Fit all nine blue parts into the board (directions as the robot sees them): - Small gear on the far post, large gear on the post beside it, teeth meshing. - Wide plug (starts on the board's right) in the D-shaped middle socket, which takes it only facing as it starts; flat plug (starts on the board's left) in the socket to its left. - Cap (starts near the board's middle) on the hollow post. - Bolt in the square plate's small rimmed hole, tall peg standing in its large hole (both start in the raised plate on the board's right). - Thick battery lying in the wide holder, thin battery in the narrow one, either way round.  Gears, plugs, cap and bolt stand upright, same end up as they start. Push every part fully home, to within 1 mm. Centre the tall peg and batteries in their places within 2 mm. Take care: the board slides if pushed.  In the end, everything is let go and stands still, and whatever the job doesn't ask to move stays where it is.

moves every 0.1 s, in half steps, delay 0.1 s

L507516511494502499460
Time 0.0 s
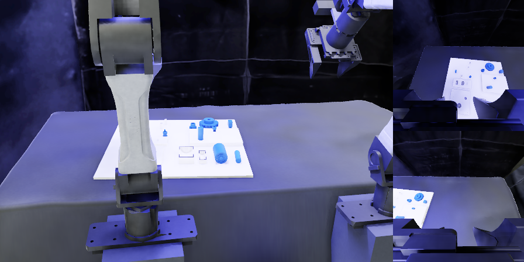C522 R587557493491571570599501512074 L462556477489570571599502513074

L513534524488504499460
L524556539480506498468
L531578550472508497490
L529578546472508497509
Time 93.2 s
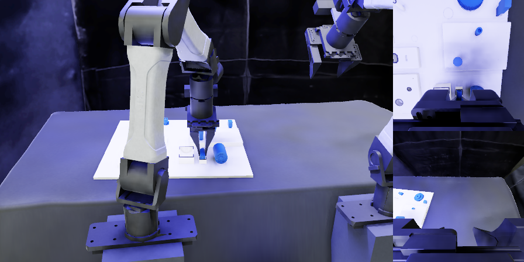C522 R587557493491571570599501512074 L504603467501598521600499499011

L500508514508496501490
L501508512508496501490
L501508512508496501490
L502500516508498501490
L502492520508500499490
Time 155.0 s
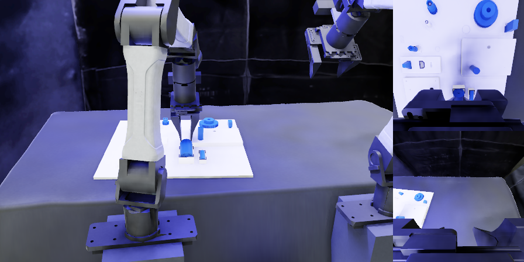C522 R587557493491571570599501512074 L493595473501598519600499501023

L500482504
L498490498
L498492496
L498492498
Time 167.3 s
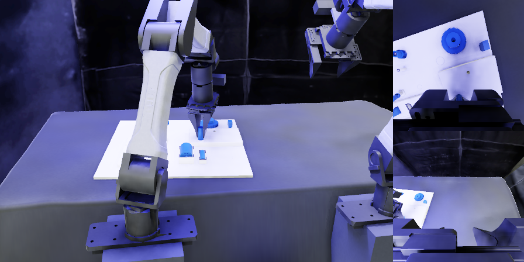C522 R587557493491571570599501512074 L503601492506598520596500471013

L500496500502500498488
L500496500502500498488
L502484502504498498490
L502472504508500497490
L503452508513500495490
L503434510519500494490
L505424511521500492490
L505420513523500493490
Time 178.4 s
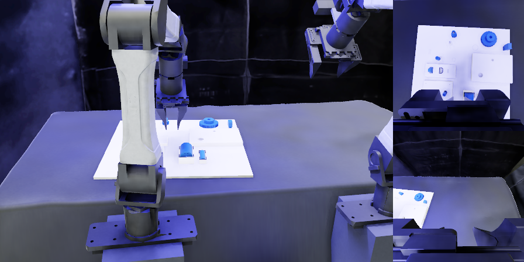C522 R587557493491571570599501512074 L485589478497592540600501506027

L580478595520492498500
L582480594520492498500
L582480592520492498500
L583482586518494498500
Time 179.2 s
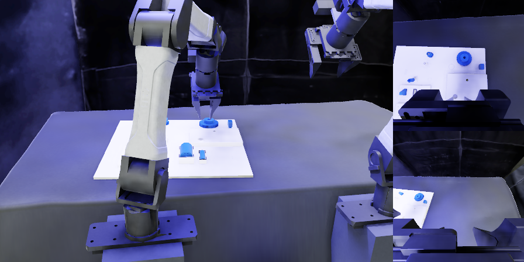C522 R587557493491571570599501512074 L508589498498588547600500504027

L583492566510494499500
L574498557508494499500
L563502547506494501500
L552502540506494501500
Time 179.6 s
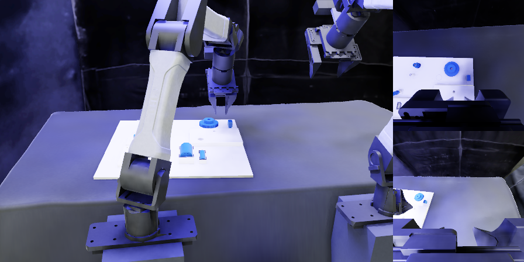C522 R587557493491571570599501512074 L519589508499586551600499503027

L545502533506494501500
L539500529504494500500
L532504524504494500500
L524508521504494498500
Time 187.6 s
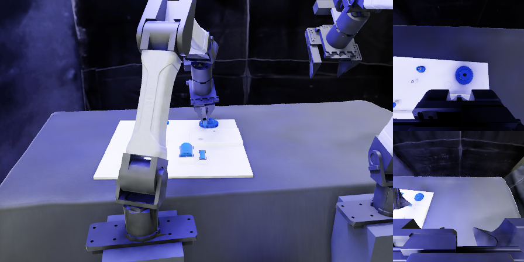C522 R587557493491571570599501512074 L505598512504586551599492506010

L438464481507504493491
L440468475507506493491
L434472462503508492491
L447470472505508492491
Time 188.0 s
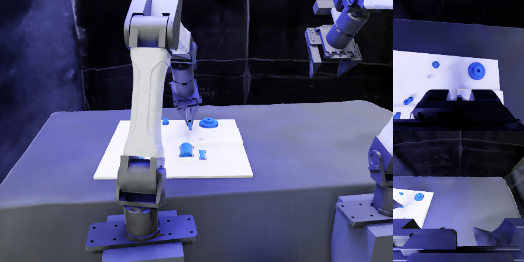C522 R587557493491571570599501512074 L494598507507586550599488506010

L442468475505506492491
L441470471505508492491
L434472462503508492491
L445472468505506494491
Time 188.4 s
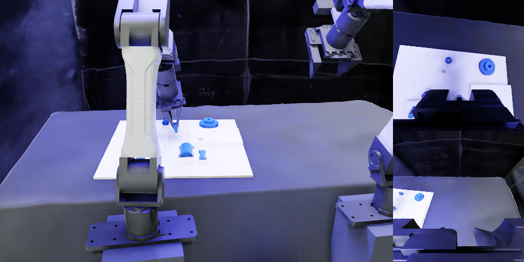C522 R587557493491571570599501512074 L483598503511587548599484506010

L447474468503506494491
L457476469503508494491
L459478467501508494491
L462480466500508496491
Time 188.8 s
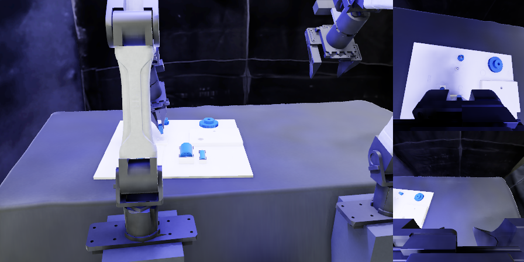C522 R587557493491571570599501512074 L474598501513587548598481506010

L468480464500506498491
L480480466498506498491
L489484469498506498491
L493488471
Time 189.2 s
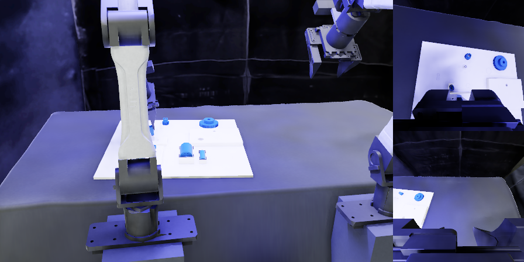C522 R587557493491571570599501512074 L468598499515586548598480505010

L493494471
L493496471
L493496477
L492494481
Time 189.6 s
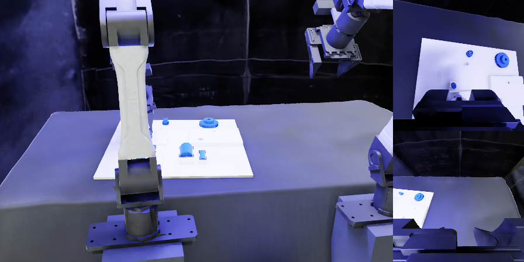C522 R587557493491571570599501512074 L466600497517587547598479504010

L494490485
L494490485
L494488485
L494490485
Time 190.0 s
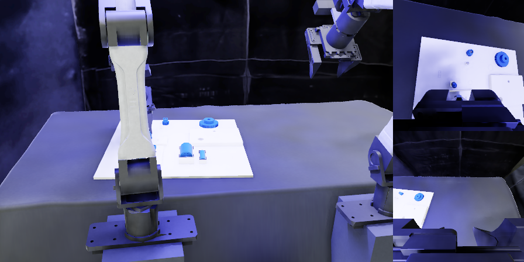C522 R587557493491571570599501512074 L466600497519586547597477503010

L494488485
L495490487
L497490494
L498490496
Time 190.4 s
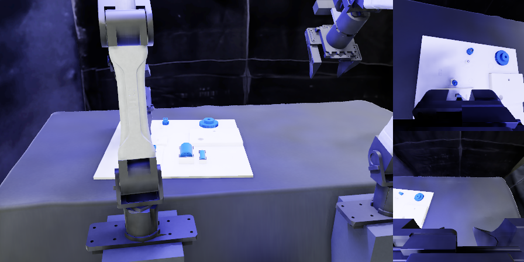C522 R587557493491571570599501512074 L466600495518586547597478503010

L498492498
L498496498
L498500496
L498502496
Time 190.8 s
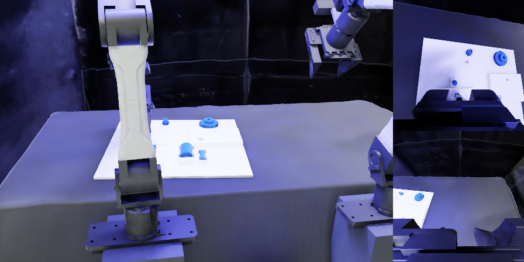C522 R587557493491571570599501512074 L465599495518586548598478502010

L498502496
hold
hold
hold
hold
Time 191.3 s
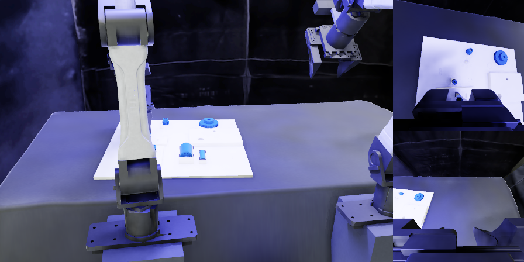C522 R587557493491571570599501512074 L466599495518586547598478503010

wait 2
L500502502498500498491
L498506500
L498510500496500498491
L498512502
L498514500
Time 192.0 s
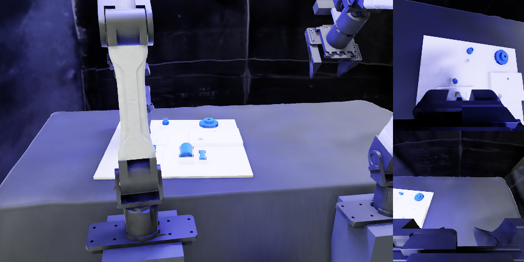C522 R587557493491571570599501512074 L465599494518586547598478503010

L500518500494500499491
L500518500
L500518500
L500516502
L500516504
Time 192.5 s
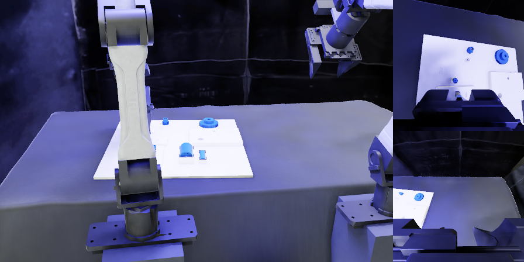C522 R587557493491571570599501512074 L465599494518587546597478503010

L500516504
L500510504
L500504504
L500504502
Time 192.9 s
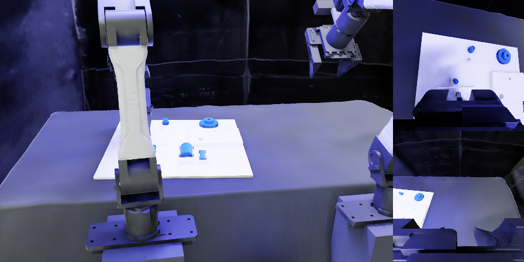C522 R587557493491571570599501512074 L465600494518587545597478504010

L500504500
L500504498
L500504498
L500504498
L500504498
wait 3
L500504502
L500504504
L499506506
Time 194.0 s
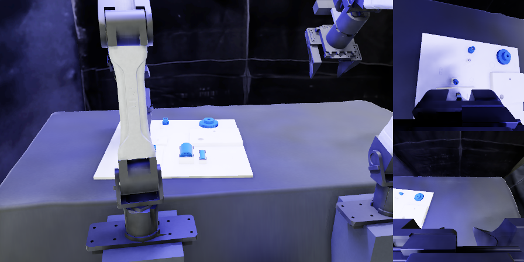C522 R587557493491571570599501512074 L465601495518587545597478504010

L499506508500500502491
L491506505
L488500503502498504491
L482498502501498506491
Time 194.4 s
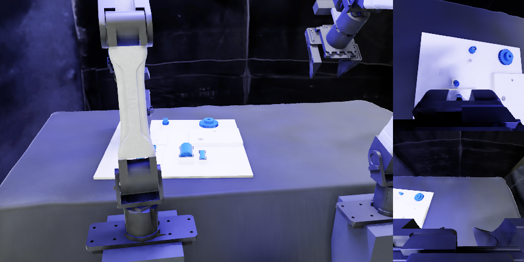C522 R587557493491571570599501512074 L465602495518588544597478504010

L475500503501496508491
L480502500504496517491
L482504498507498523491
L485506494511498531491
L485506492512498538491
L485508490512496540491
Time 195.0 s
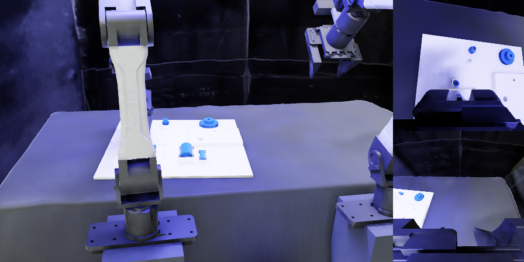C522 R587557493491571570599501512074 L465602495514587547598483503010

L487508489512496540491
L493508489509496527491
L497506490506498515491
L499506490503498508491
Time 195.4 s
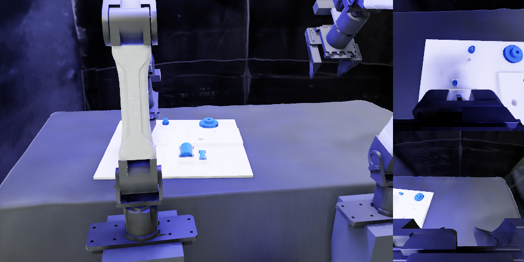C522 R587557493491571570599501512074 L465603495502586551600497501010

L499506490503498506491
L499506490
L499506490
L497506490
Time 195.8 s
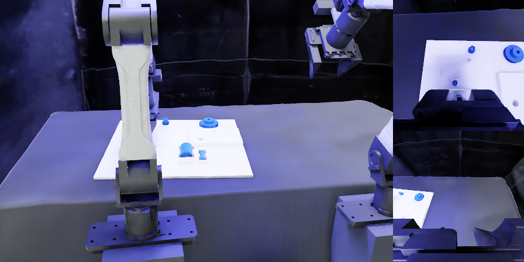C522 R587557493491571570599501512074 L465603495501585552600498501010

L499506490
L497506490
L497506490
L499506490
L499506490
L497506490
L497506490
L499506490
L499506490
L499502494500500502515
L502498500500500500515
L502498500500500500514
L502496500
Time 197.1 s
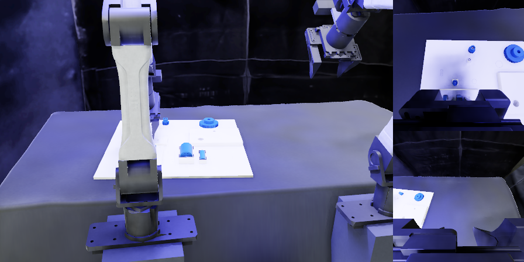C522 R587557493491571570599501512074 L465603495501585552600498501027

L504476502506500499500
L505458507512500499500
L505438511518500500500
L505420513522500500500
L505408513526500501500
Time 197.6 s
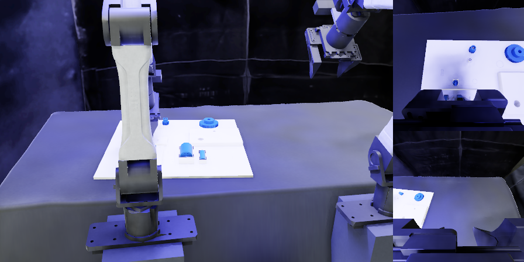C522 R587557493491571570599501512074 L465602495500585552600499501023

L505408513526500501500
L526428521520502500500
L547448529512504499500
L570458542508506499500
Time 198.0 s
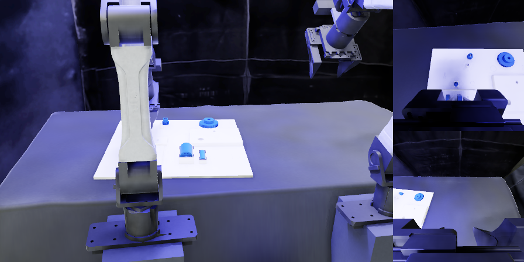C522 R587557493491571570599501512074 L465595496500581558600499501023

L587462552504506498500
L583476550500504498500
L580486539496500498500
L577488535494498497500
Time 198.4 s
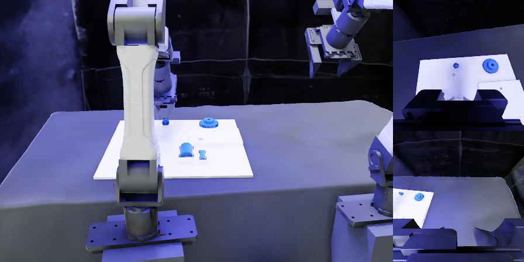C522 R587557493491571570599501512074 L478592505503580559600501493023

L578486537496498498500
L582484539496500498500
L582484537496500496500
L580484537496500496500
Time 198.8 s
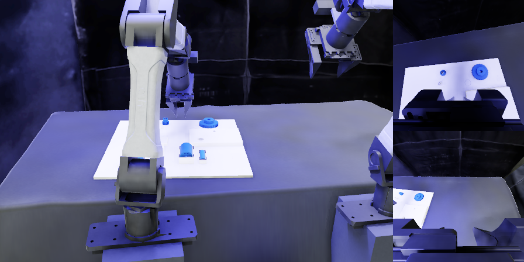C522 R587557493491571570599501512074 L490593512505582557599501490023

L575486533494500497500
L565486527
L556488518496498498500
L545488511
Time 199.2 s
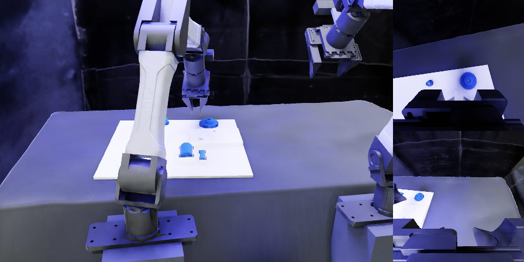C522 R587557493491571570599501512074 L500593519507583555599501487023

L537488508496496498500
L527486507
L523488507
L522492504
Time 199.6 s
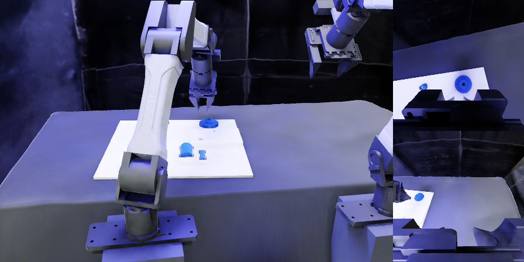C522 R587557493491571570599501512074 L506593521507585553599501486023

L523494509
L525496511500498496500
L525494511
L525492511
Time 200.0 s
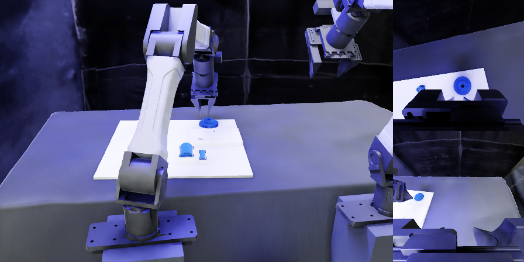C522 R587557493491571570599501512074 L507595522506585552599501486023

L523488507
L522484504503498494500
L518482502503498494500
L518482502503498494500
